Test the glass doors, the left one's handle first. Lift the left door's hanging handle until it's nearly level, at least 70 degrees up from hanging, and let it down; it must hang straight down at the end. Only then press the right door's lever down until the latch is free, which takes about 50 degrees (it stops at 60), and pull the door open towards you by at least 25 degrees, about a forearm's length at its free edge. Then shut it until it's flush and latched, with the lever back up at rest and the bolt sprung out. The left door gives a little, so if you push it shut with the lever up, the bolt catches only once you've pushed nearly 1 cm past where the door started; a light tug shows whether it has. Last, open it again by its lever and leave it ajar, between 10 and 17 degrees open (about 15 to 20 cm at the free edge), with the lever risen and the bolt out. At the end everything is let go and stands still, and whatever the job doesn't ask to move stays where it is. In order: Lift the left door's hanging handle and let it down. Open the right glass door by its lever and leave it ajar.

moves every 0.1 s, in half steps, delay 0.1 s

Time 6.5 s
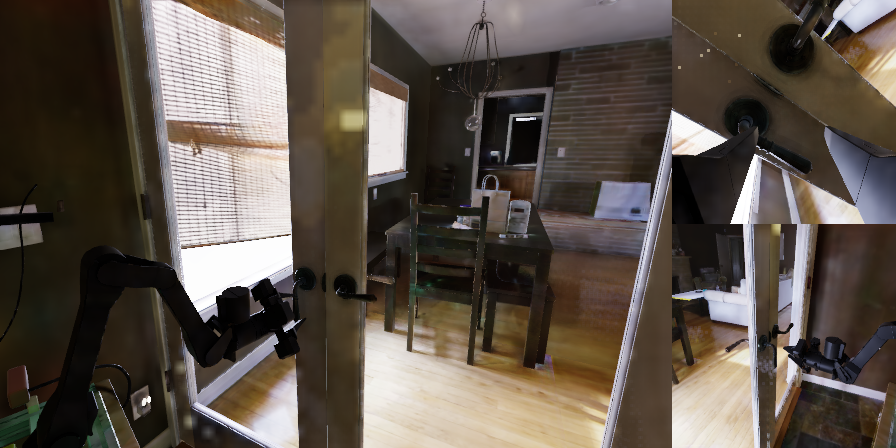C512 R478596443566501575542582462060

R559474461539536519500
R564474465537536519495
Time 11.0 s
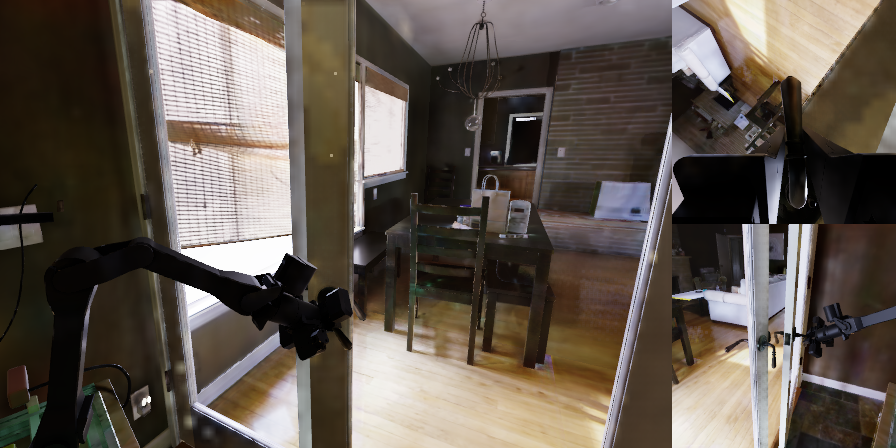C512 R500597417562556555424560525012

R471506381482490505490
R472508379475496506490
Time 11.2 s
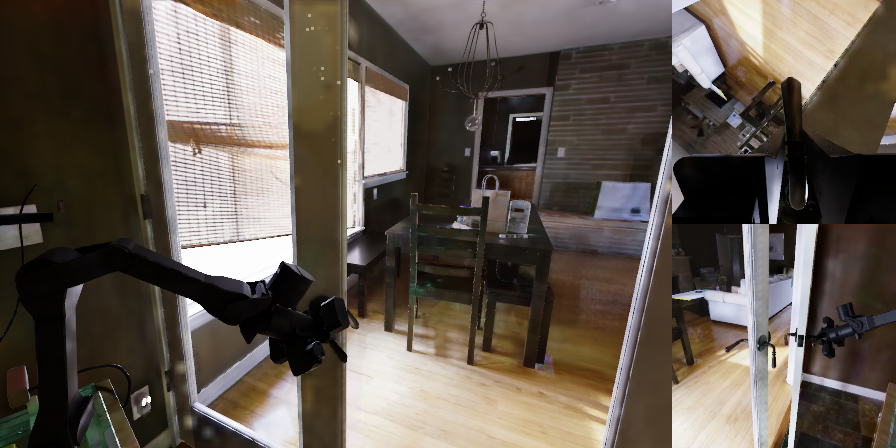C512 R497597405559558556422560519012

R480506378471500506490
R484506377471502506490
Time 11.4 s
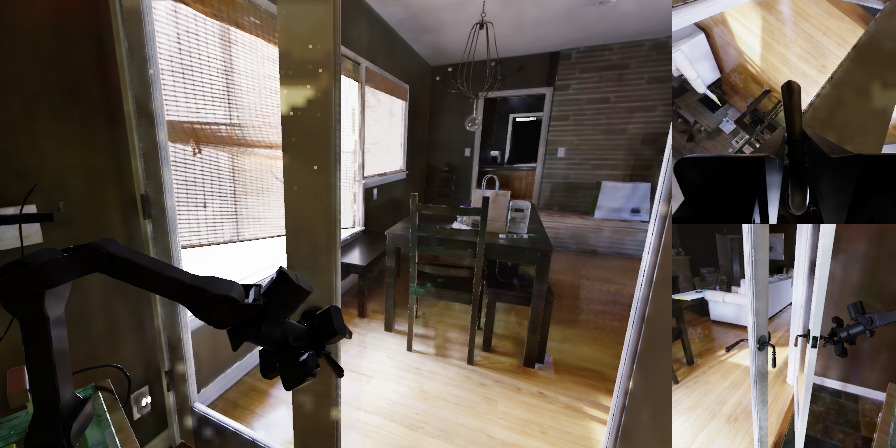C512 R495598392558564551421561513011

R489504393474500504490
R493504406478500503490
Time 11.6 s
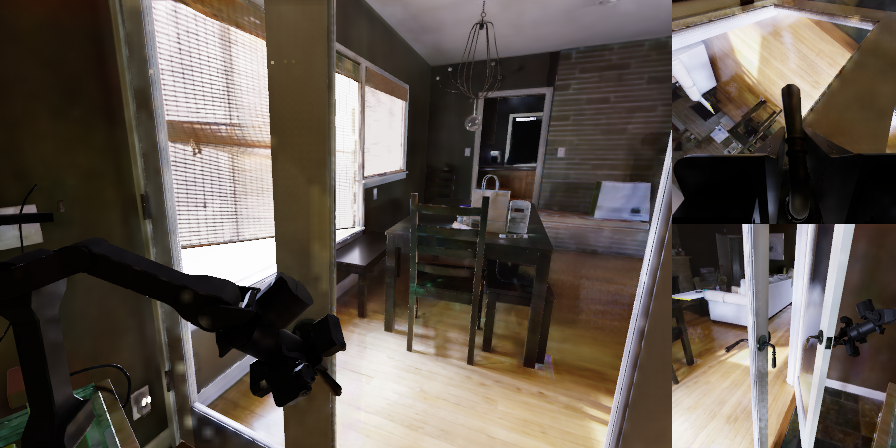C512 R494598380557569544421560508011

R493504426482500503490
R496502444486498502490
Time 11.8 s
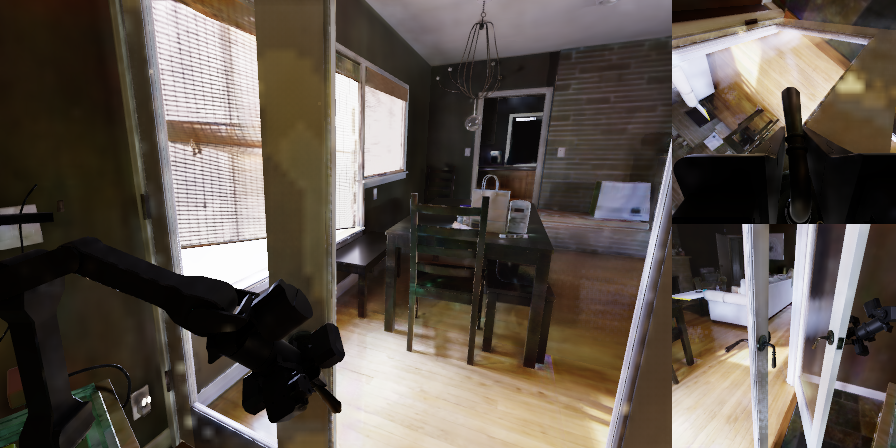C512 R494598371557573539420561503012

R497502464492498501490
R497500478496500501490
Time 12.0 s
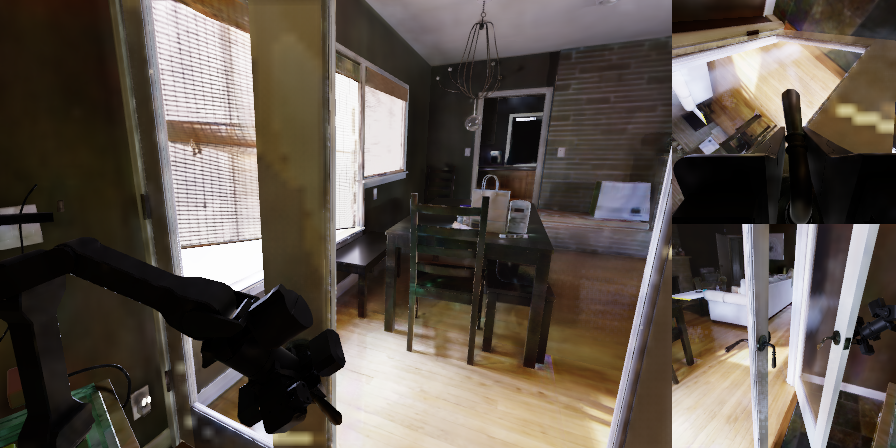C512 R494598365557574536420561501012

R497500492
R496502499
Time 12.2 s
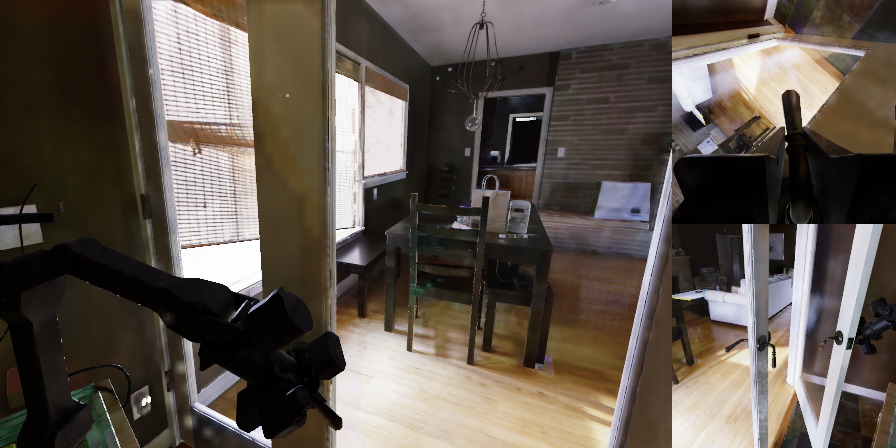C512 R494598364557575535421561500012

hold
R496500503
R496500503
hold
R496502501
hold
R496502503
R495500511
R496502517504500501490
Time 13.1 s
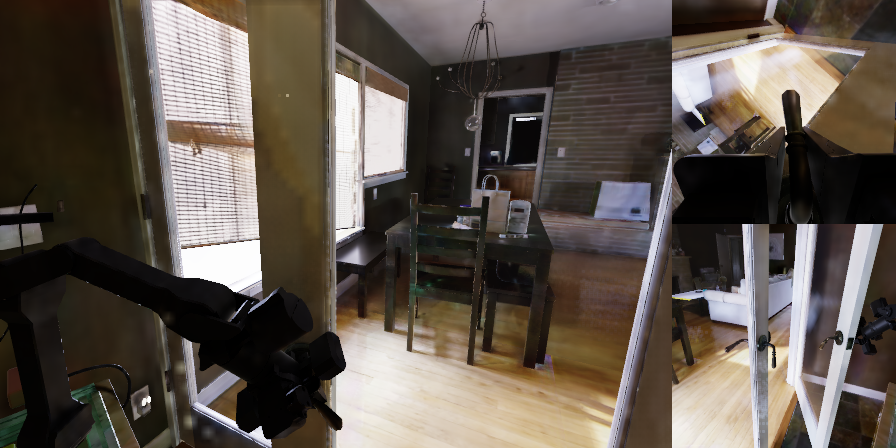C512 R494598364557575534421561500012

R495500537508498501490
R494500553512498502490
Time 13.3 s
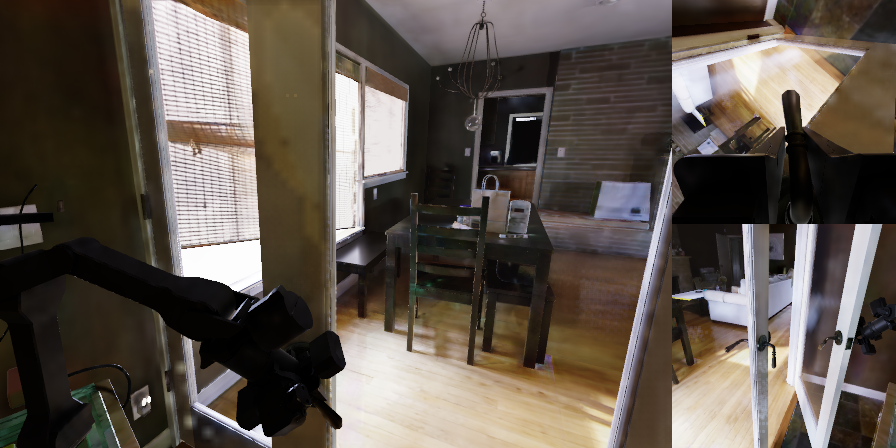C512 R494598365557574535420561501012

R494502574518498501490
R496500587522498501490
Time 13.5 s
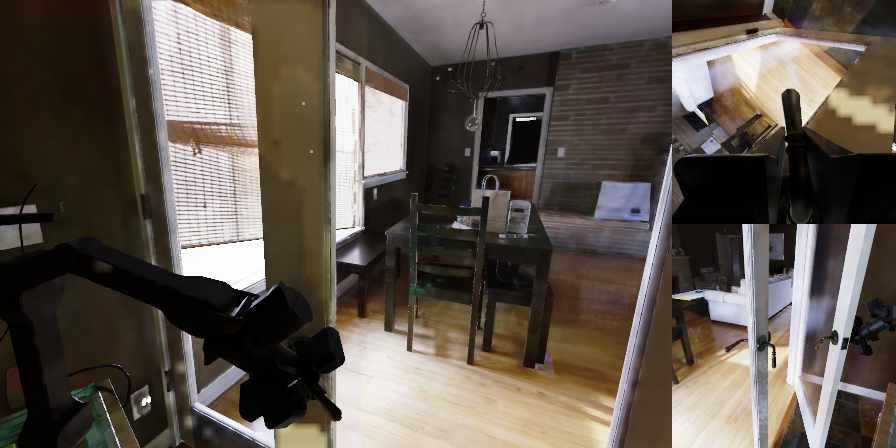C512 R494598370557573537420560504012

R500500597524496499490
R501500605524496499490
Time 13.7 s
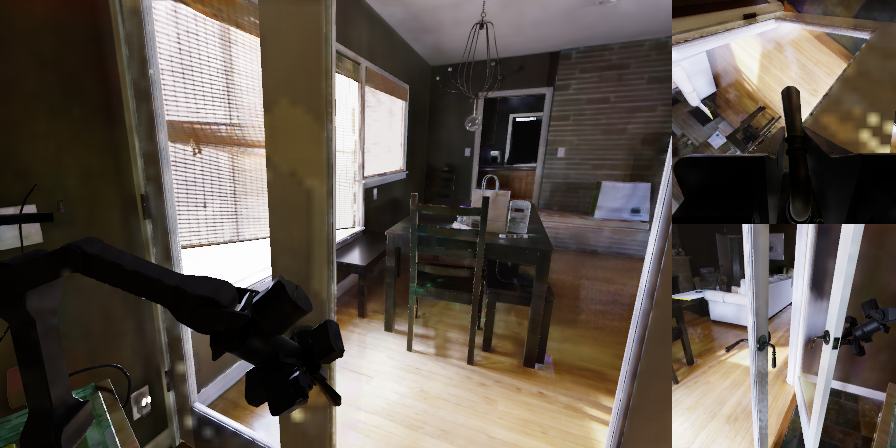C512 R494598379557570543421560508012

R506500610526496498490
R510500614528496496490
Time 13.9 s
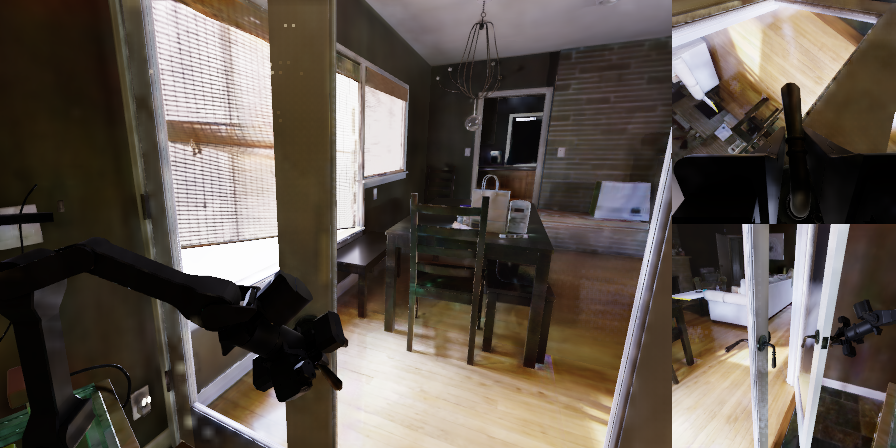C512 R495597389558565549421560513011

R514498615524500497490
R519500617518506497490
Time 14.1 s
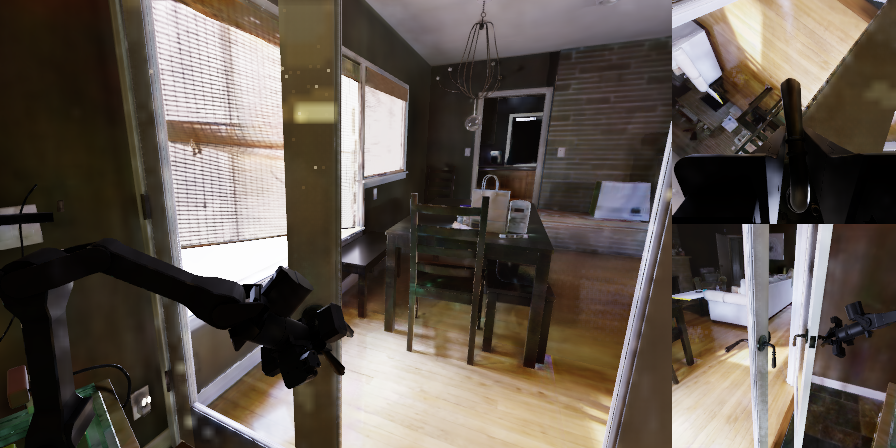C512 R497597401559559555422560518011

R524500610510512501490
R525502604504514501490
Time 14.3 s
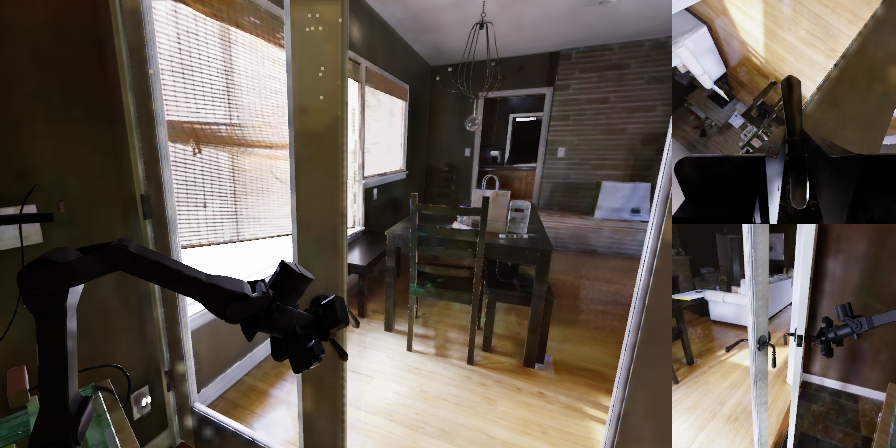C512 R499597412561556556424560524011

R528500597502514502490
R527502591500516502490
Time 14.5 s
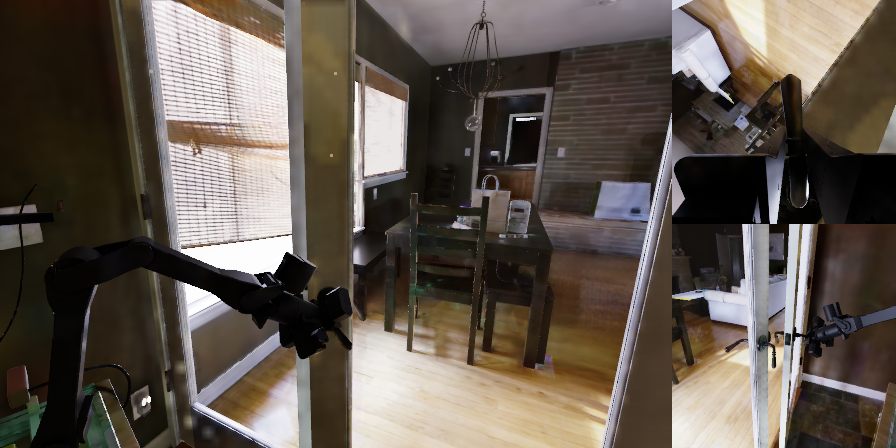C512 R502597422564556553425560528011

R527502579500514502490
R524502569500512502490
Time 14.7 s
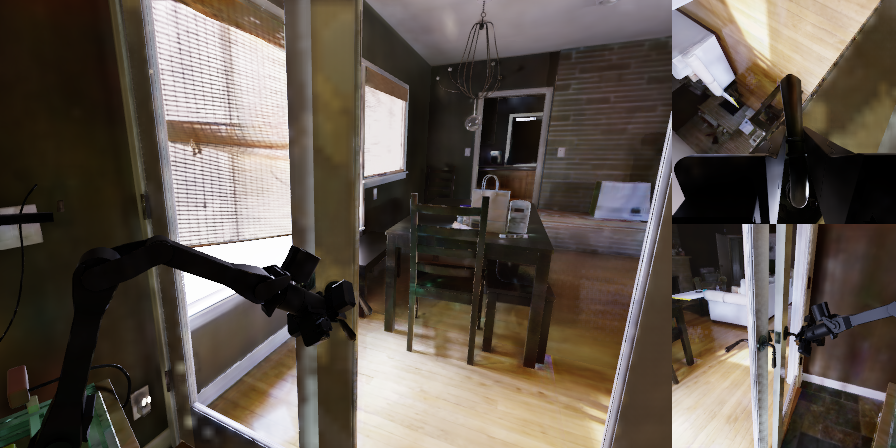C512 R505597431567556549427560532011

R519502550500510502490
R516502540500508502490
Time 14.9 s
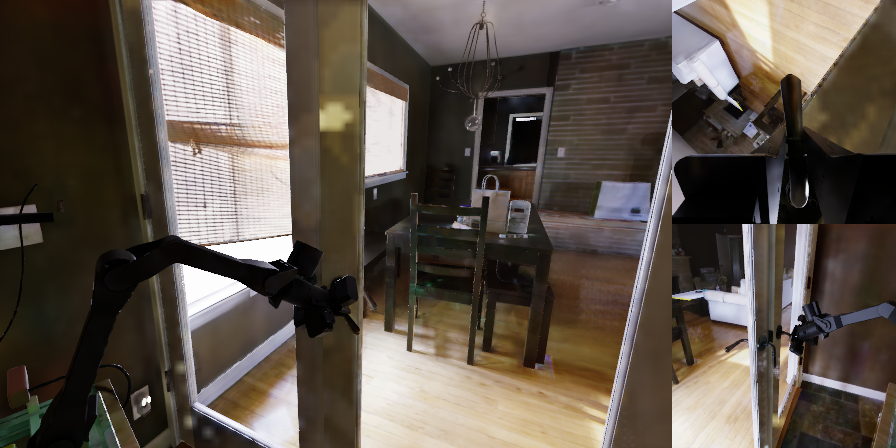C512 R508597437569556546428560535011

R511500523495504491490
R509498509489502481490
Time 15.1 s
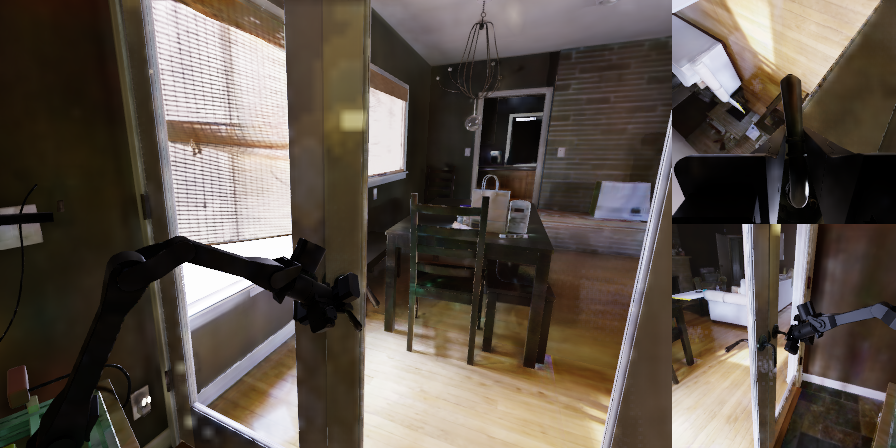C512 R509597440570556544429561536011

R512490496478502459490
R515482492467502442490
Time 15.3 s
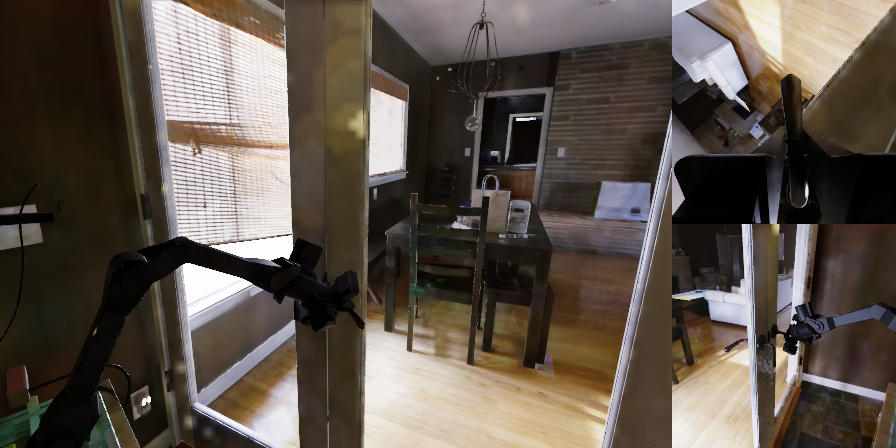C512 R511596441576551541435568534011

R514472488459502427490
R513468490456502421490
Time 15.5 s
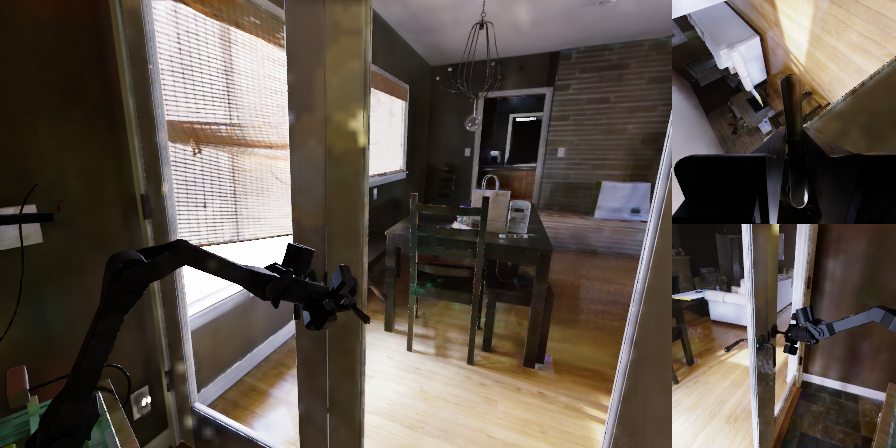C512 R512593440586537536453585525011

R507468493459502425490
R501468496461502429490
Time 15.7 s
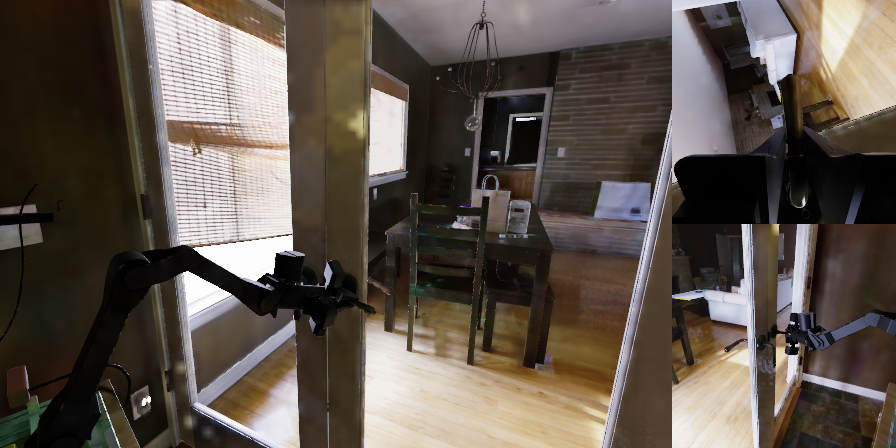C512 R514589439593517532479597511011

R499480496473502451490
R500488498481502468490
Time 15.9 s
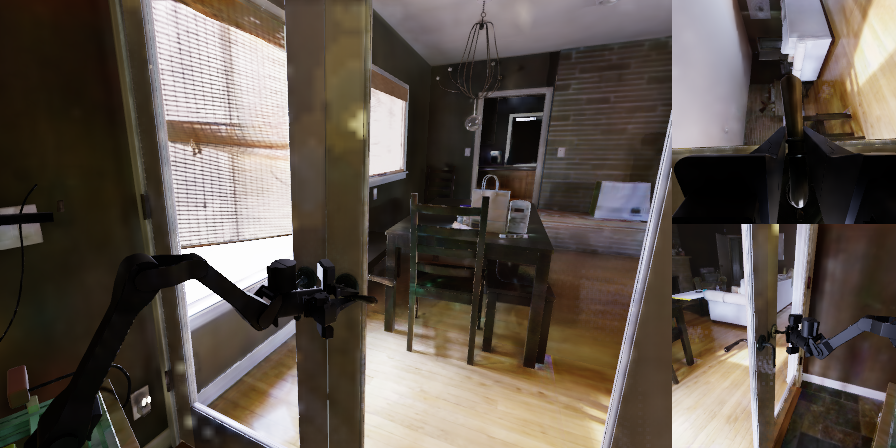C512 R514586439595499532502600499011

R500494498492500487490
hold
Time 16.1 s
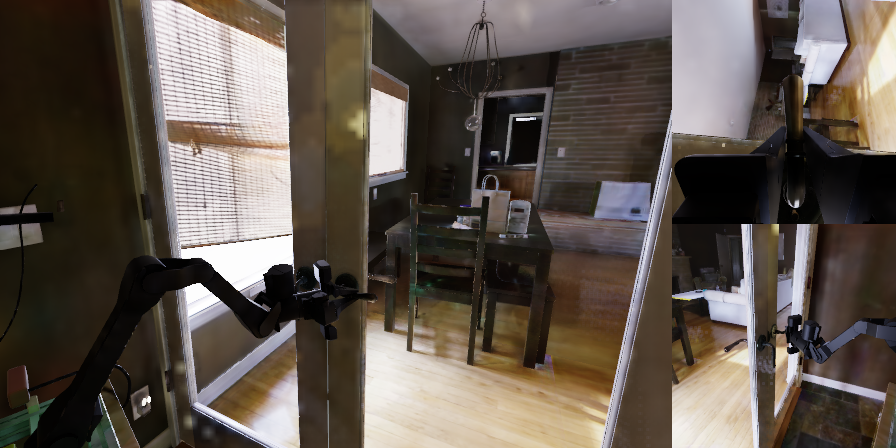C512 R514585439594493532510599494011

hold
hold
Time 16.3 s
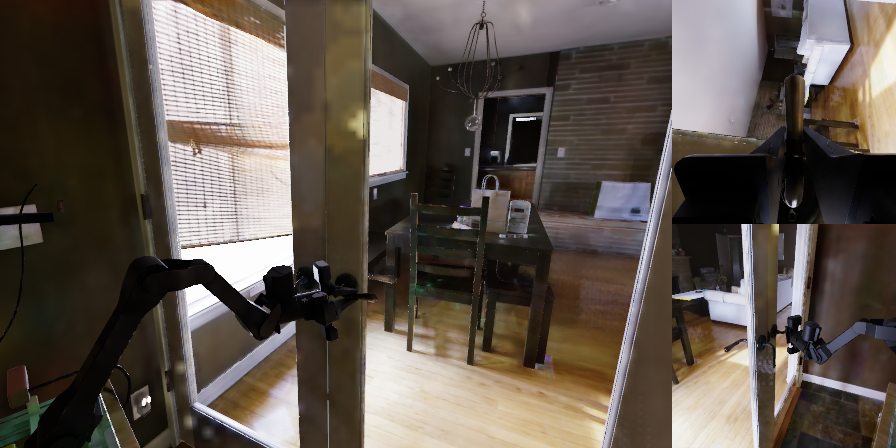C512 R514585439594492533511599493011

R499500496
R497500494
R497502490
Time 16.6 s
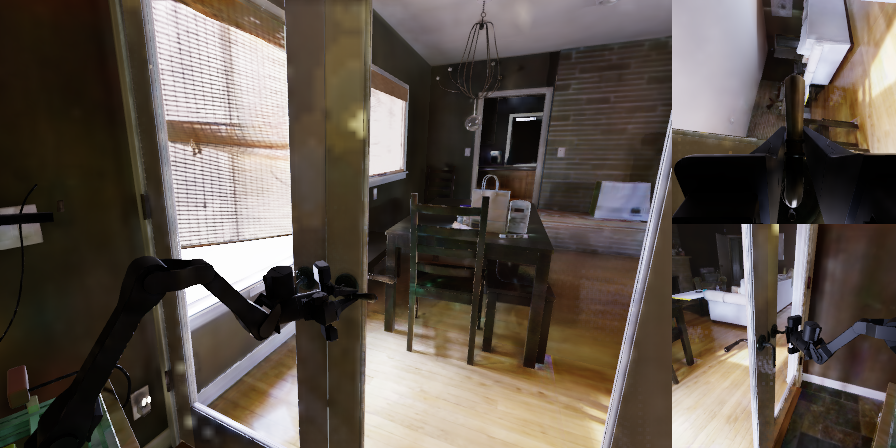C512 R513585439594492533511599493011

R497500490
R497502492500498500490
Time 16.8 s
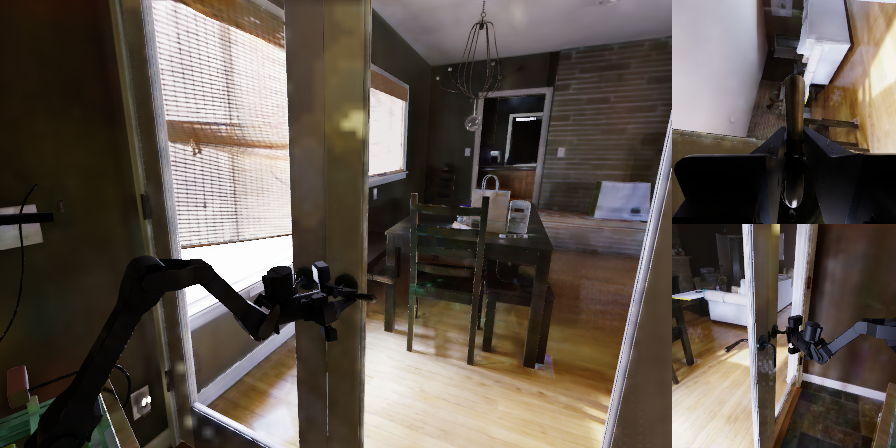C512 R513585439594492533511599493011

R497500492
R497500490
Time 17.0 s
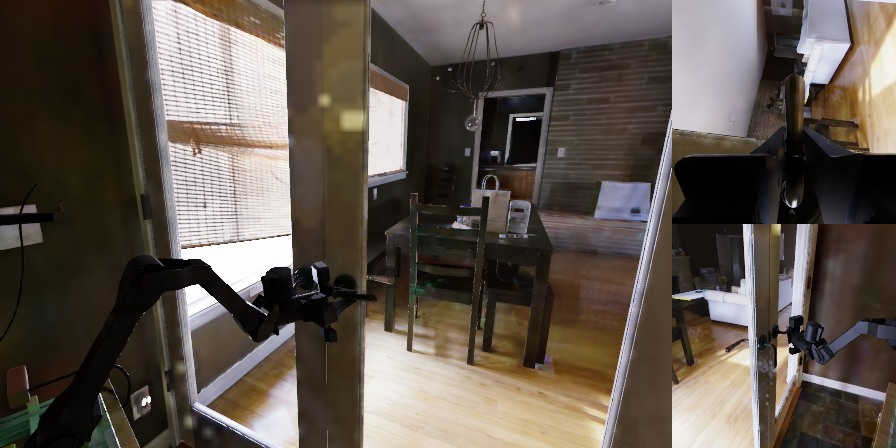C512 R513585438594492534511599493011

R497502490498498500490
R500500500500500500490
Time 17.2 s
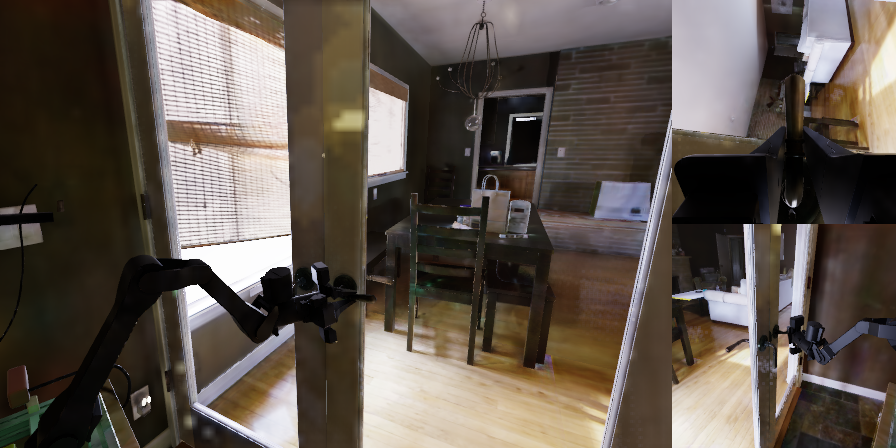C512 R513585438593492535511599493011

R500500500500500500490
hold
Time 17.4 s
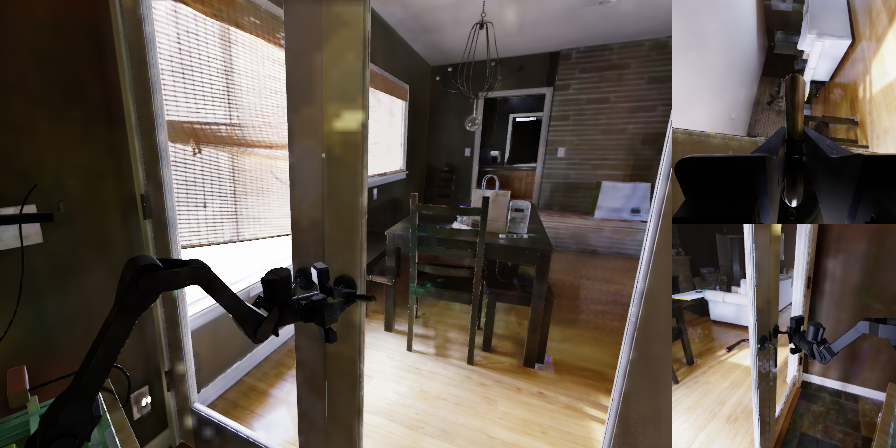C512 R513585437593492535511599493011

hold
hold
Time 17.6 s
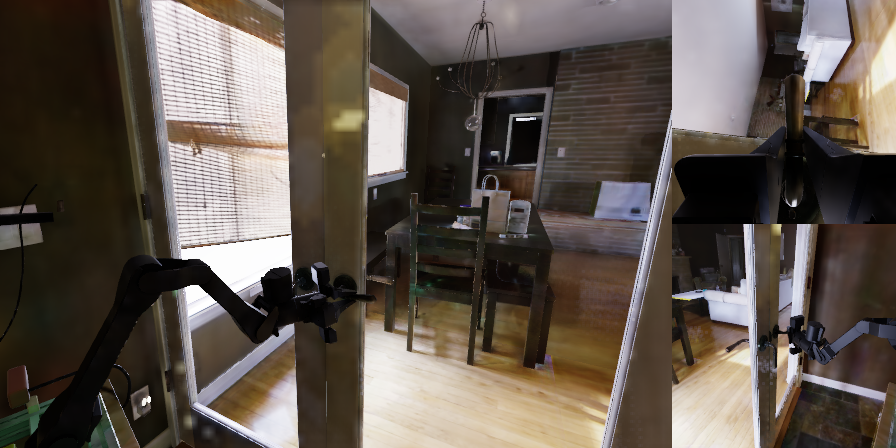C512 R513585437593492535511599493011

hold
R502504500503502506490
R503506504506502511490
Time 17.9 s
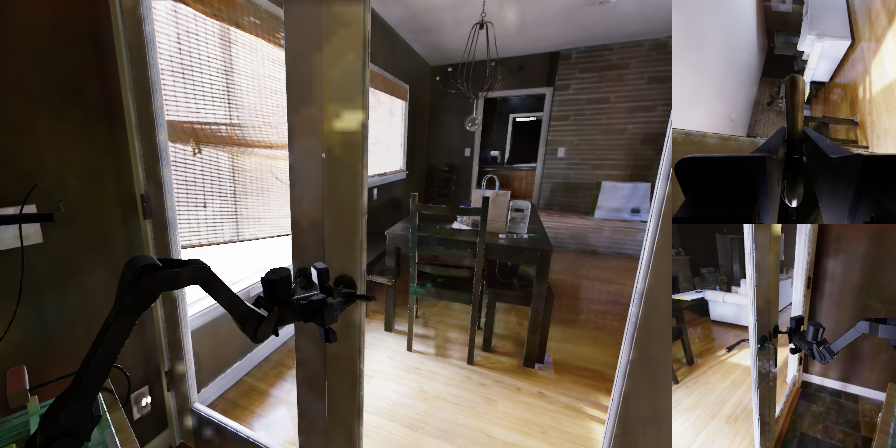C512 R513585437593492535511599493011

R505514503516502530490
R503526510525502549490
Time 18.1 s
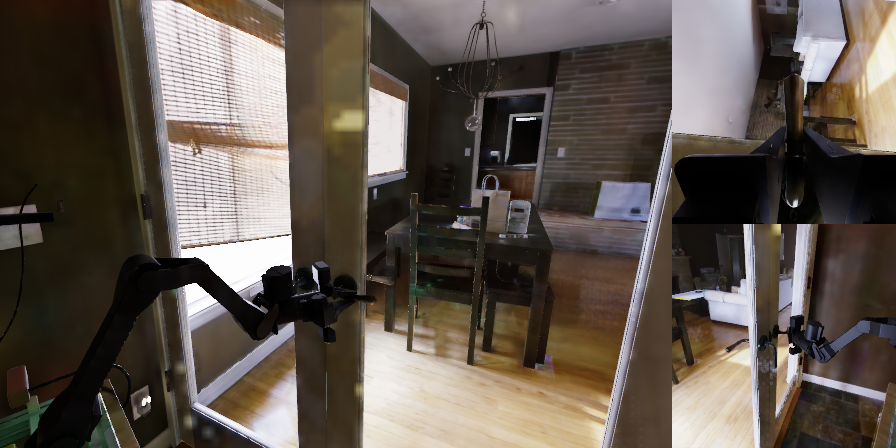C512 R513586438594497534505600496011

R497532508536500568490
R493540509542500579490
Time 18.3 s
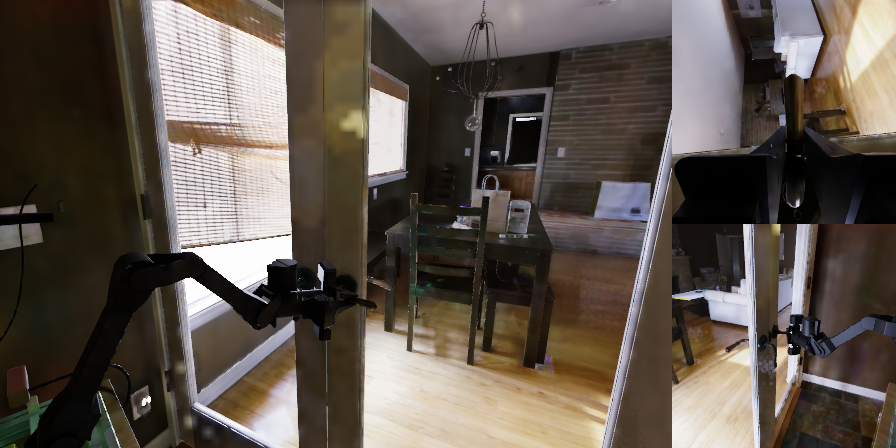C512 R513589438594512533486599506011

R483540510544498581490
R479538511542498579490
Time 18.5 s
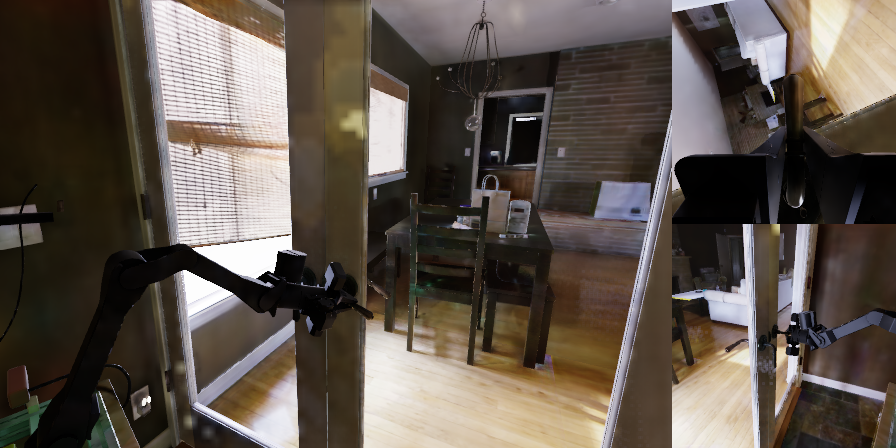C512 R512593439588532535459589520011

R481528511531496560490
R483518510522496543490
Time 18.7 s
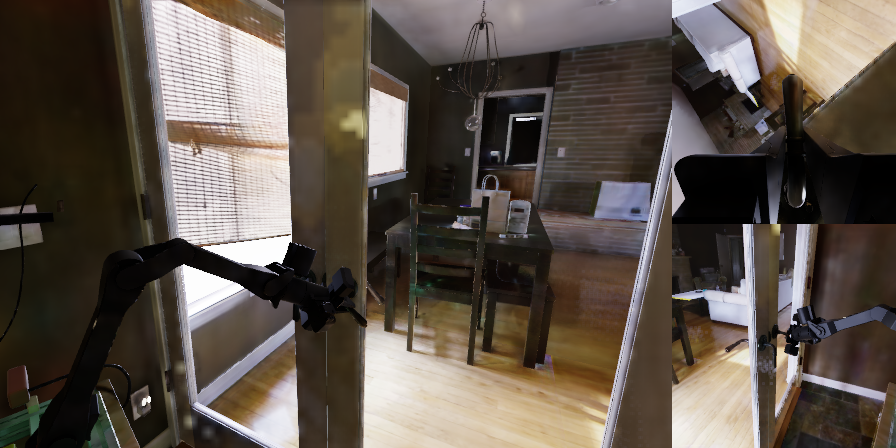C512 R510596440578548541439572532011

R486512500511496523490
R488508488503496510490
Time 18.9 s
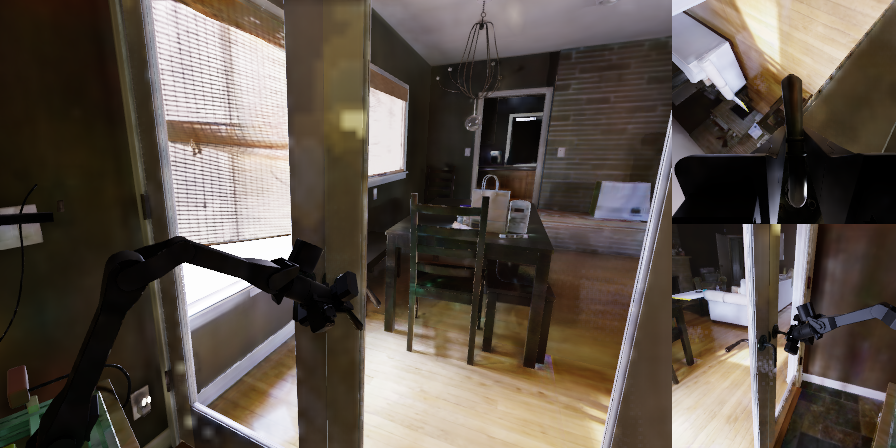C512 R509597440571554544430562536011

R482508472498494502490
R478508457498492502490
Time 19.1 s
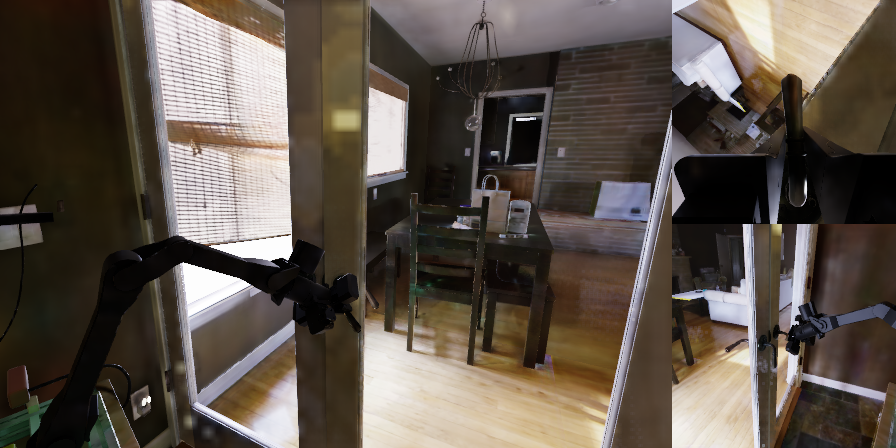C512 R508597438570555546429560536011

R472506443500488500490
R469508436498486502490
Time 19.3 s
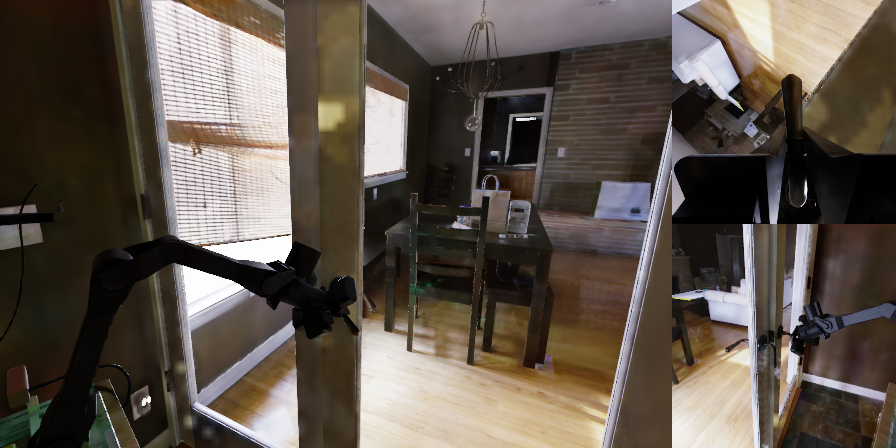C512 R506597433568555548428561533011

R473504427495486491490
R477500423491486481490
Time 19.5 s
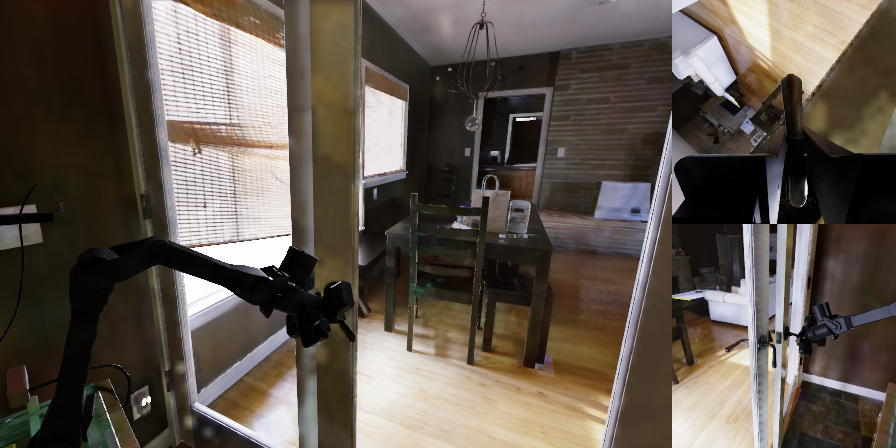C512 R503597426567555550427561530011

R485492423482486458490
R493484424477488439490
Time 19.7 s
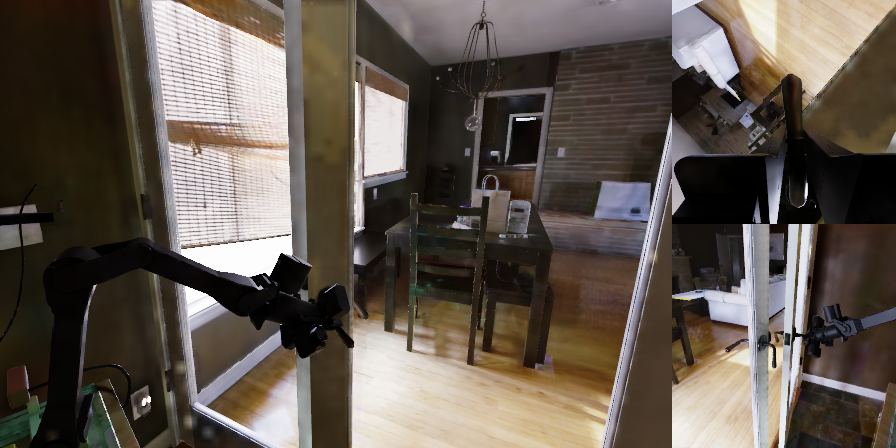C512 R502596418569550552432569525011

R499474434473490423490
R500470441474492417490
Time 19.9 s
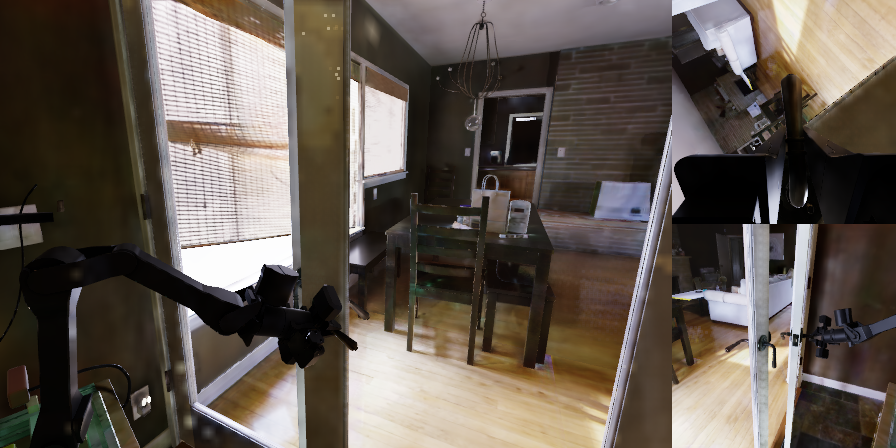C512 R501594412575541551444581518011

R498470460474494421490
R496468472477496424490
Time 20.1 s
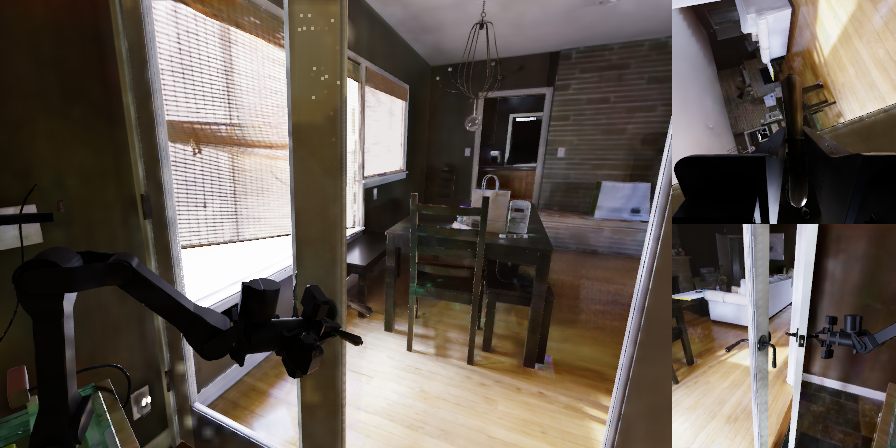C512 R502589406584517552476597507011

R496476488484498446490
R497486496491500467490
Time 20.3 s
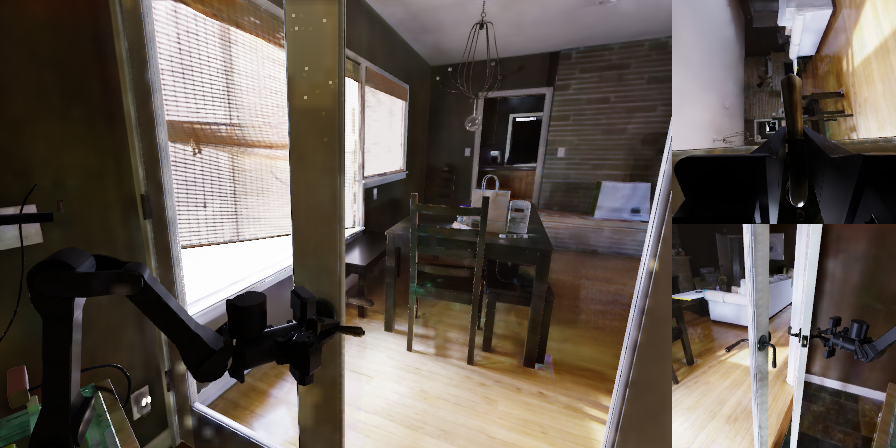C512 R501586403585500553500600500011

R500494500496500486490
hold
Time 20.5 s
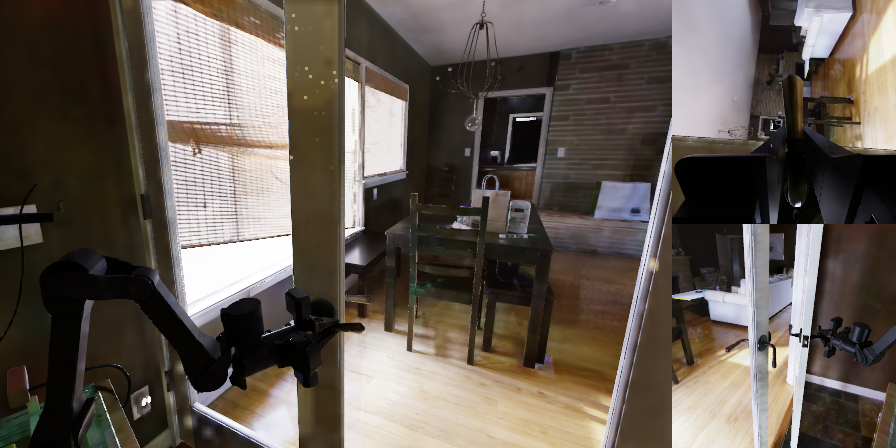C512 R501585403584494553508600498011

hold
hold
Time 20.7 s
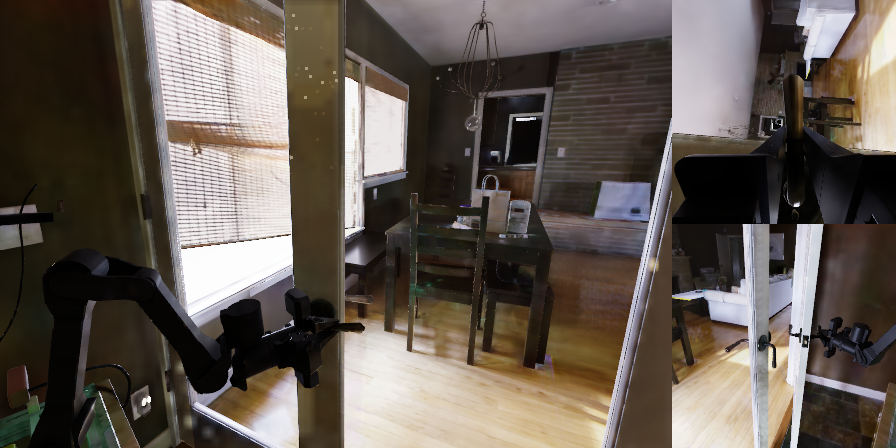C512 R501585403584494553509600497011

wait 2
R500500500500500498540
R498498502500500498540
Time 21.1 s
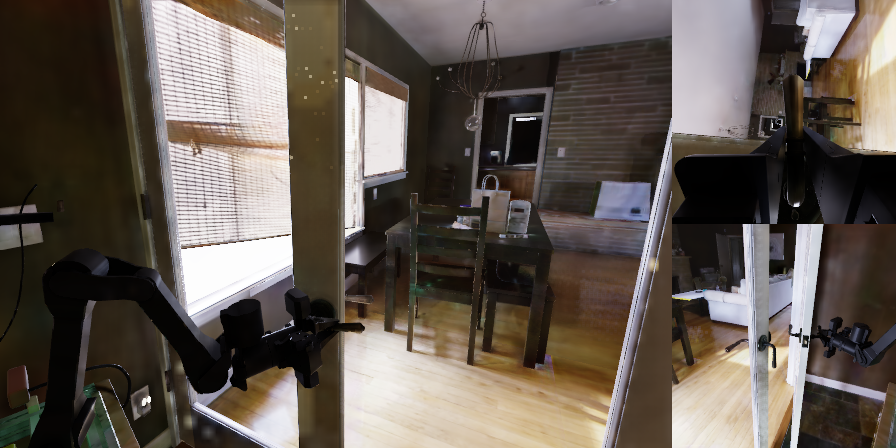C512 R501585403584494553509600497014

R487500492500502500540
R473502484502500500529
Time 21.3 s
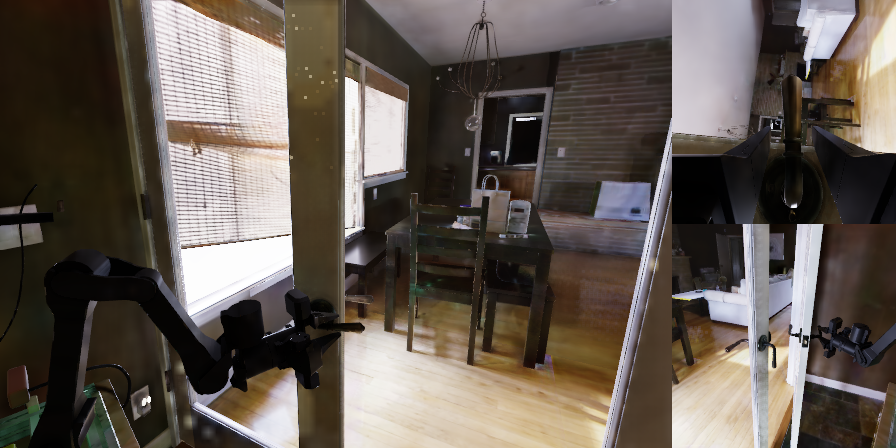C512 R501586403585494553510599496047

R458506474500500498510
R451506469499500496506
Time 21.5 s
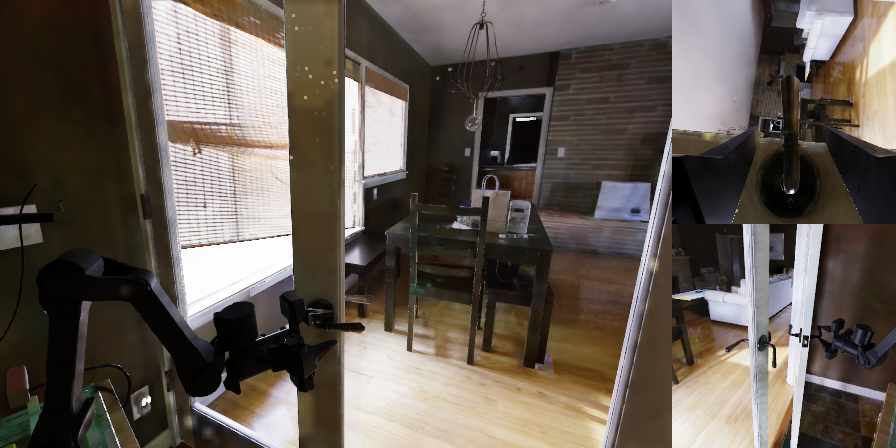C512 R498586401585494552510599496064

R447504469
R447504471
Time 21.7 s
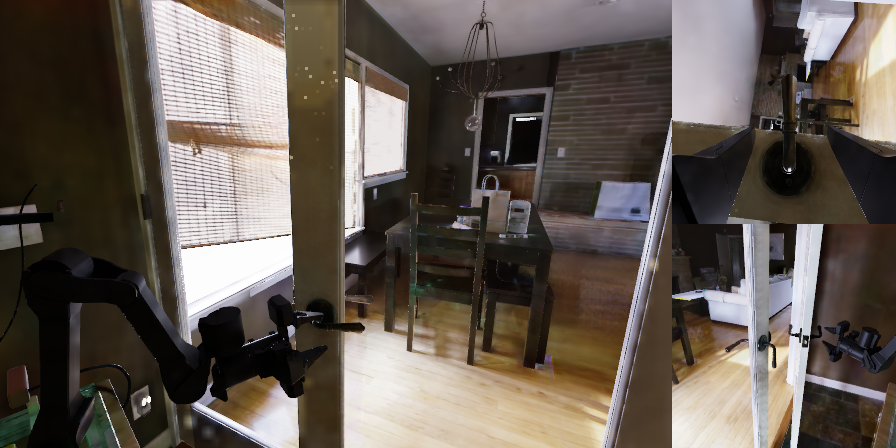C512 R493586398585493552511599496066

R458502478500500498500
R469500484
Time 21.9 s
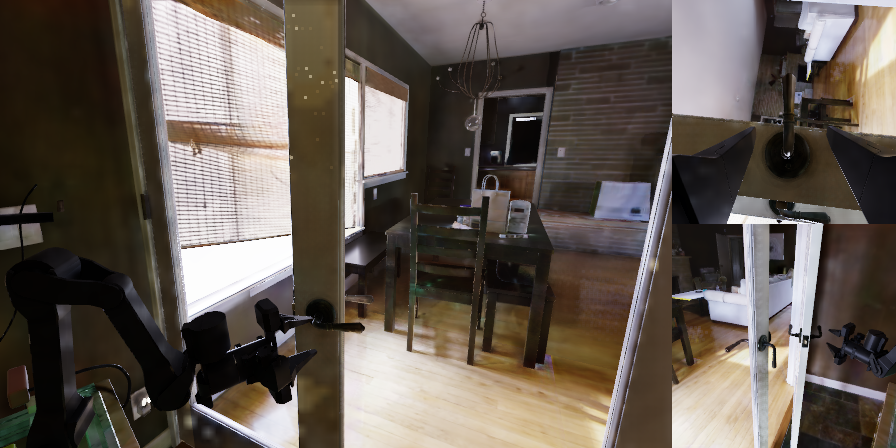C512 R488587395585492552511599496066

R485500494
R496500499
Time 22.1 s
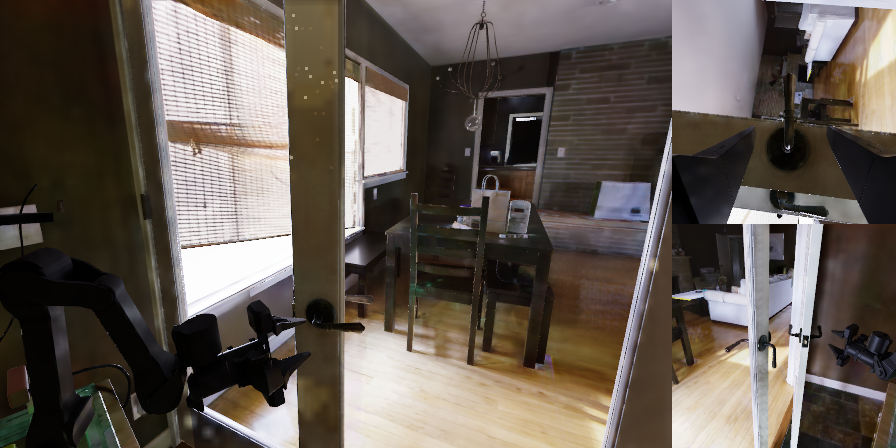C512 R486587393585492552512599496066

hold
hold
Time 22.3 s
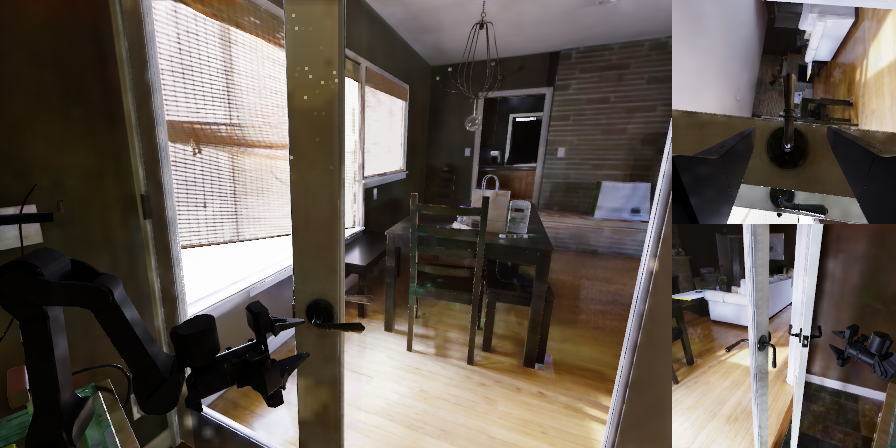C512 R486587393585492552512599496066

hold
hold
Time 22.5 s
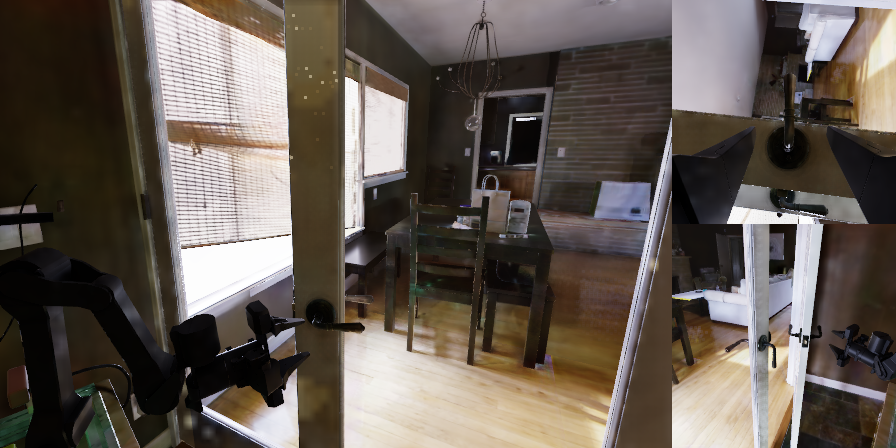C512 R486587393585492552512599496066

hold
hold
